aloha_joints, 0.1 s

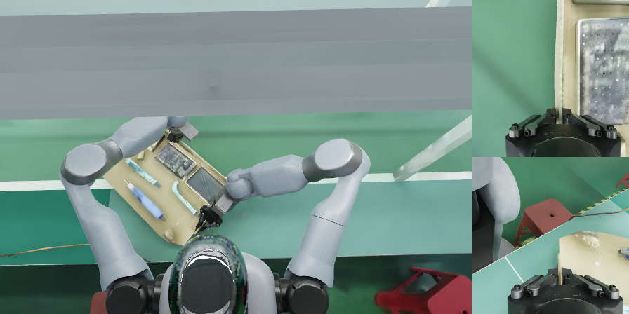R joints -134 -69 76 113 44 10 -25, 218 102 77, -38 56 -74, 63 74 24, 6. L joints 137 63 -86 -73 -9 2 68, 594 195 75, 11 15 -98, -75 67 1, 8. Camera 19 -48 1285, 38 0 -92, -1 -100 -1
[2.385, 1.108, -1.510, -1.273, -0.160, 0.041, 1.189, 0.08, -2.335, -1.208, 1.332, 1.976, 0.760, 0.168, -0.434, 0.06]

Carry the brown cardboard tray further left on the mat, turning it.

[2.380, 1.080, -1.503, -1.291, -0.167, 0.070, 1.191, 0.00, -2.335, -1.215, 1.328, 1.955, 0.747, 0.197, -0.465, 0.00]
